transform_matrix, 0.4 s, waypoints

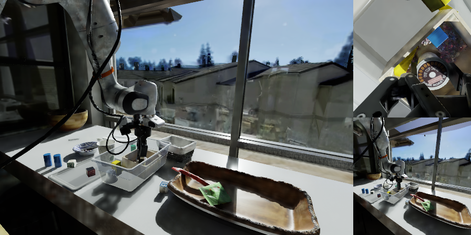R 539 35 73, -3 12 -99, 65 76 7, 49. Camera -13 -469 435, 84 49 -22, 50 -86 2
matrix: -0.763 0.646 -0.028 0.539 0.639 0.760 0.119 0.035 0.098 0.073 -0.992 0.073; gripper: 0.049

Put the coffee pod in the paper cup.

matrix: -0.762 0.648 -0.019 0.534 0.644 0.760 0.092 0.076 0.074 0.058 -0.996 0.174; gripper: 0.008
